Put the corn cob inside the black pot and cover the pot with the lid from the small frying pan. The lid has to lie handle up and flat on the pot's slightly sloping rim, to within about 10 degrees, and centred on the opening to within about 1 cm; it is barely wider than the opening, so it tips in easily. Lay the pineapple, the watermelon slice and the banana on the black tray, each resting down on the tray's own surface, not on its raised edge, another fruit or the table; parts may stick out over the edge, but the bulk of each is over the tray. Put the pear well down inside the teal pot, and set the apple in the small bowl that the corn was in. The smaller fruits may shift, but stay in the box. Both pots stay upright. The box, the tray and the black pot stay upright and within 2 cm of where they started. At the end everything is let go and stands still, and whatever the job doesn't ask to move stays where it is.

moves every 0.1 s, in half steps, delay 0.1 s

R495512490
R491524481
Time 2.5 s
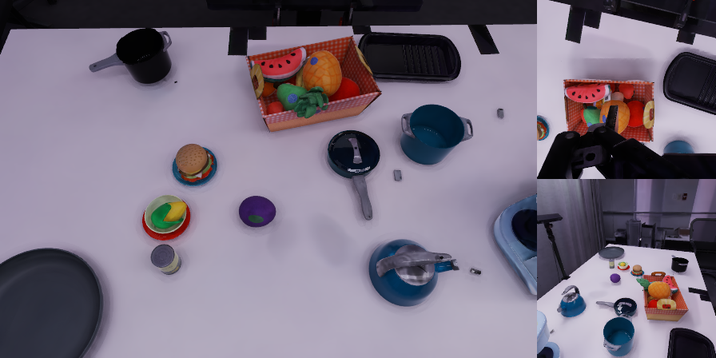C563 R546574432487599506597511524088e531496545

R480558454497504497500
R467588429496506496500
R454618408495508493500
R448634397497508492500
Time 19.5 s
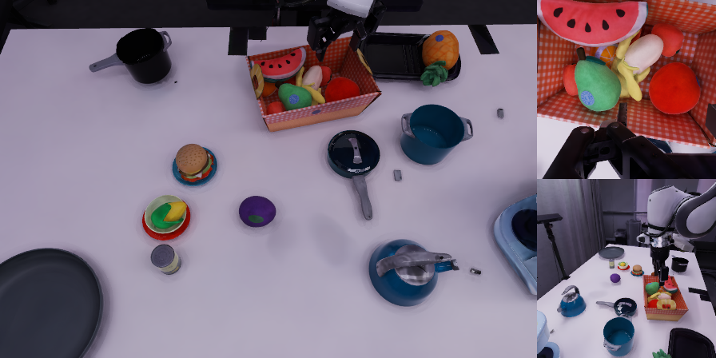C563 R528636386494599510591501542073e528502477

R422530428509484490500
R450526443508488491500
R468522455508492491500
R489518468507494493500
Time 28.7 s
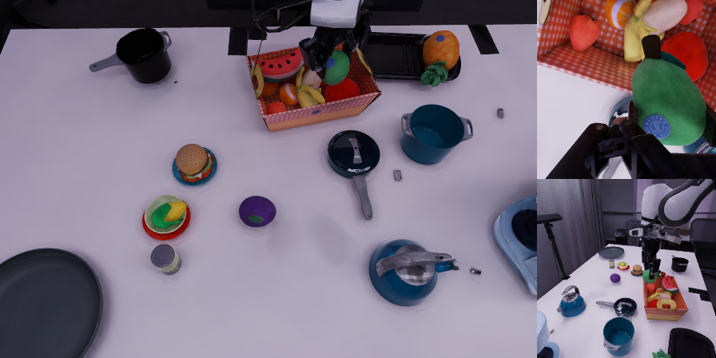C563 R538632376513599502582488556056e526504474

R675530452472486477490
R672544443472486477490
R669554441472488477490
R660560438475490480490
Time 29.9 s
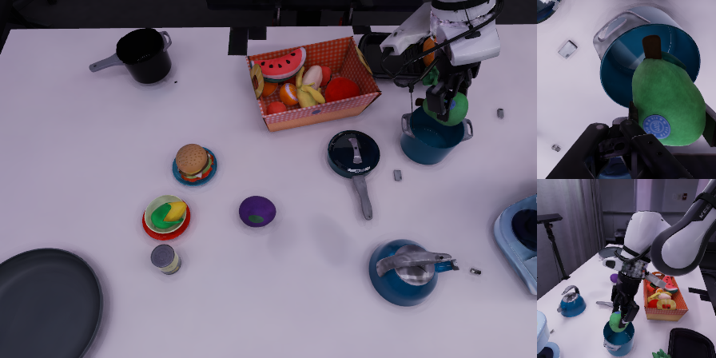C563 R590645361531594484569490572056e536517459

R512504481496506496490
R511504483496506496490
R511506485496506496490
R509506490498506496490
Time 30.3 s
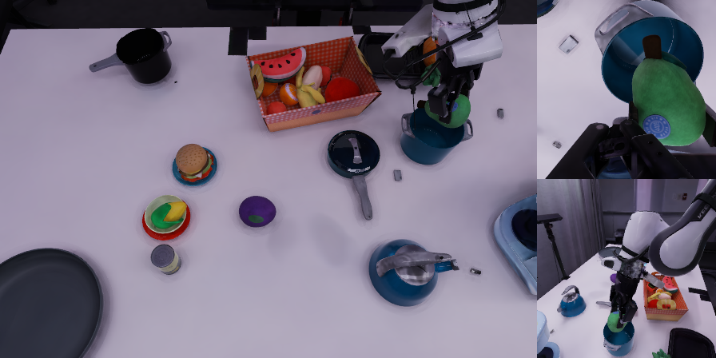C563 R591645359531593482569490571056e536517458

R508506494498506496490
R507502495
R504500498
hold
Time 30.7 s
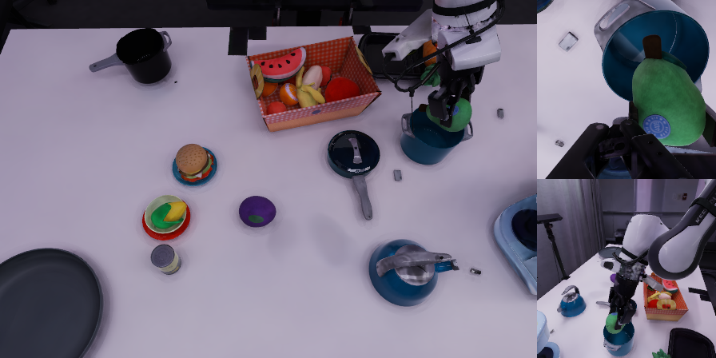C563 R592646359532593481571490570056e536518457

hold
hold
hold
hold
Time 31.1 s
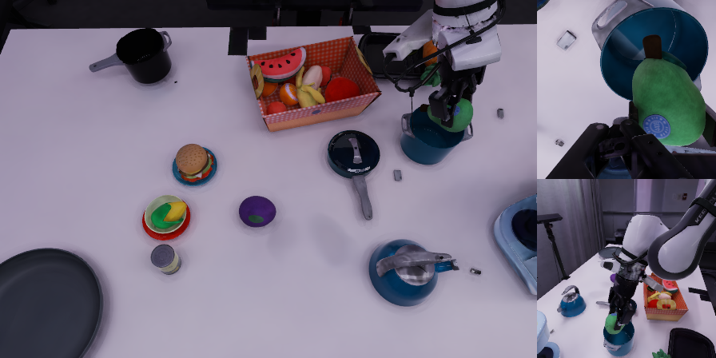C563 R592646358533593481571489570056e536518457

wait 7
R500508503500496497490
R500518503501496493490
R501536501502490483490
R501554501502486474490
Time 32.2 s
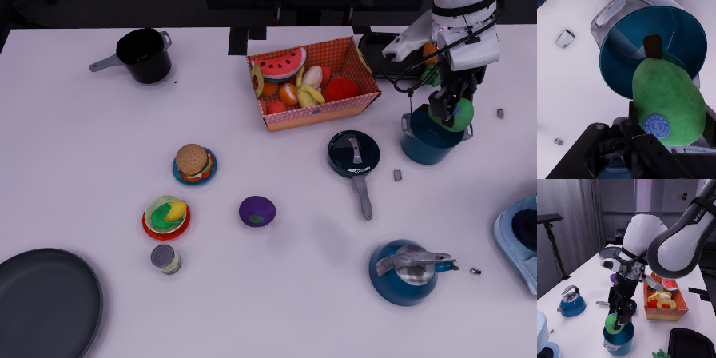C563 R593646359536592482570487570056e533520456

R499568499499488477490
R498574493499492483490
R502568491498496490490
R512556492497496494490
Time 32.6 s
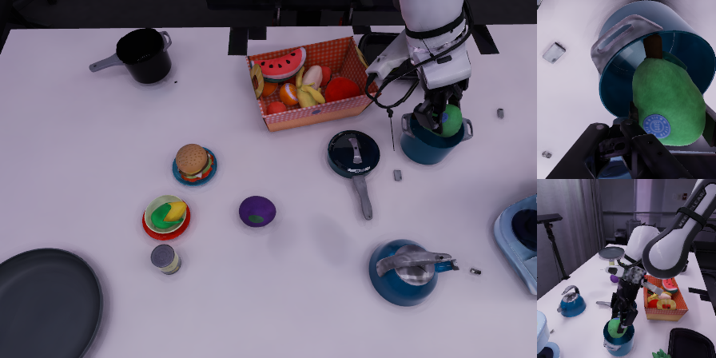C563 R590655360544588485566480572056e526525451

R517540491
R514530491
R508520488
R505512488
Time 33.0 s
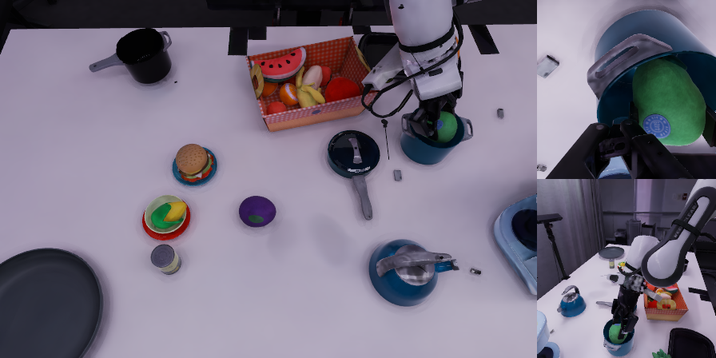C563 R592660361545588484565479573056e525529449

R505508488
R505508488
R505508491
R505508491
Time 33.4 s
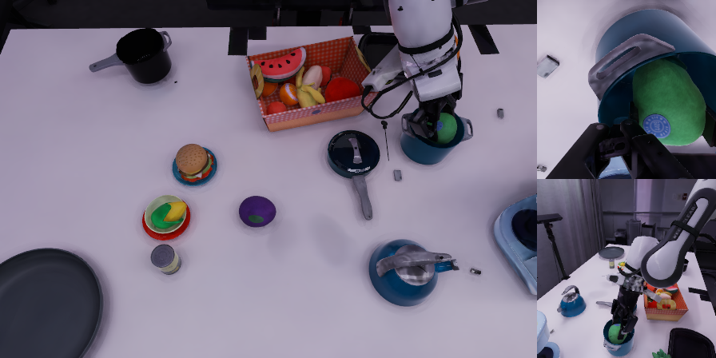C563 R592660360545588484565479573056e525530448

R505508491
R504506493
R504504496
hold
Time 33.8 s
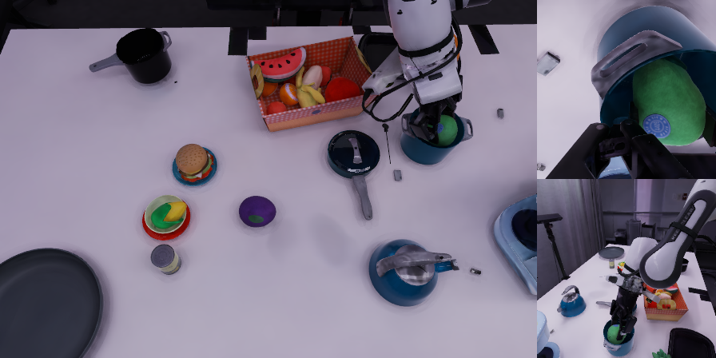C563 R592661359546587484564480574056e525531448

hold
hold
hold
R496500502
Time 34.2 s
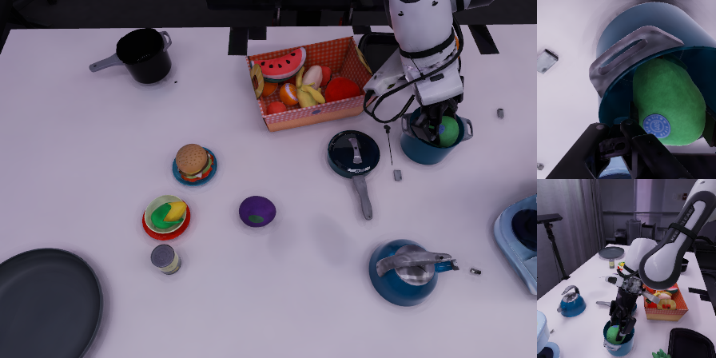C563 R593661359546587484564480574056e525531448

R496500502
R496500502
R496500502
R496500502
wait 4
R499498501501500501514
R499498501501500501513
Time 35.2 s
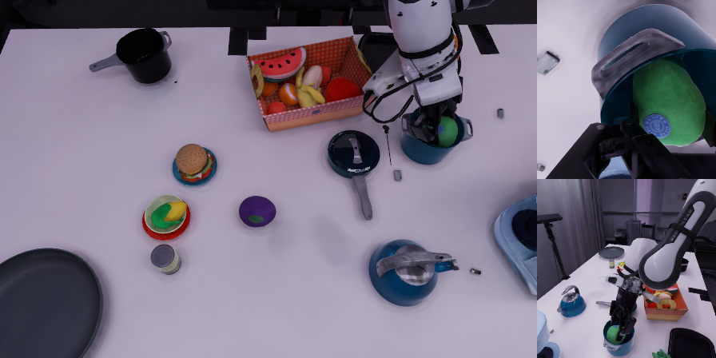C563 R592662359546587484564480574059e525531448

R499498501500500500513
R500496500500500500507
R500496500
R499496501
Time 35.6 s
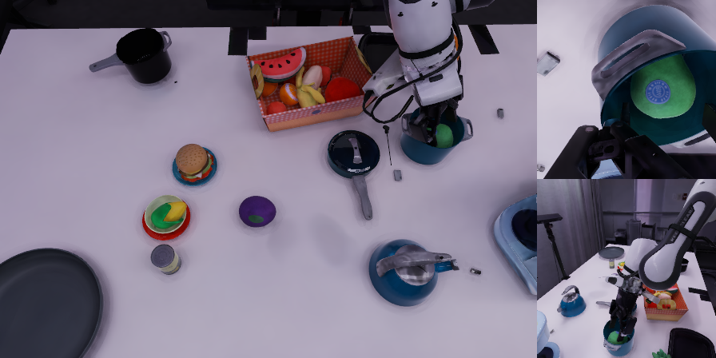C563 R592661359546587484564480574068e525531448

hold
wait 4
R499484501
R496466499
R491424492
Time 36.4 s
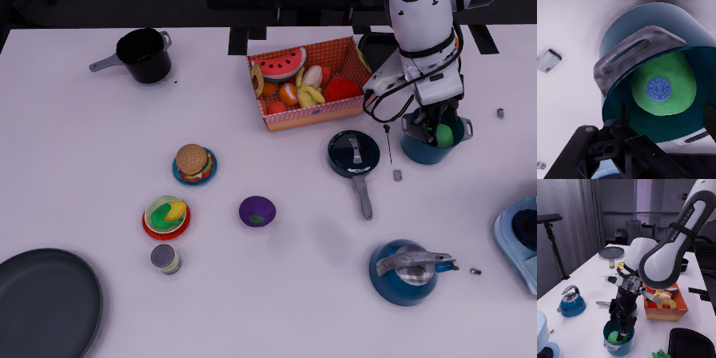C563 R592660358545587483565481574069e525529449

R485388489
R440388512506488508510
R397404538508476518510
R354438564511458529508
